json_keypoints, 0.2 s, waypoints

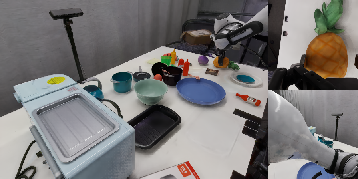R 555 -623 52, -11 -44 -89, -21 89 -41, 88. Camera 312 577 498, 57 -62 -54, -74 -67 -1
{"arm": {"points": [568.4, -570.6, 159.5, 566.6, -671.0, 74.4, 543.9, -574.9, 30.2]}}

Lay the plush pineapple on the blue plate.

{"arm": {"points": [572.9, -579.2, 152.2, 568.7, -662.0, 58.9, 554.1, -601.3, 30.8]}}
